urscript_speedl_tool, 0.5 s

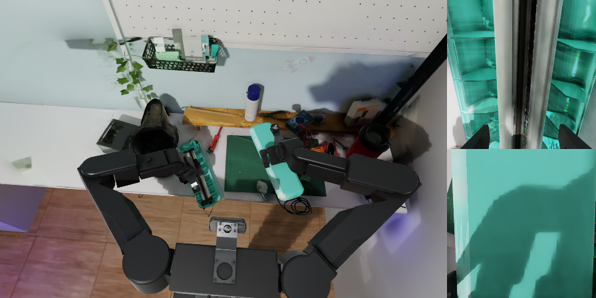R 203 914 498, -10 94 32, 95 0 30, 96. L -114 1107 507, 30 94 15, -87 33 -37, 51. Camera 1149, 0 86 50, 100 0 0

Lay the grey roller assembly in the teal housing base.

speedl(in_tool([0.000, 0.000, 0.000, 0.00, 0.00, 0.00]), a=5) # right
rq_move(41) # right
speedl(in_tool([0.032, -0.035, -0.128, 0.04, 0.02, -0.08]), a=5) # left
rq_move(122) # left
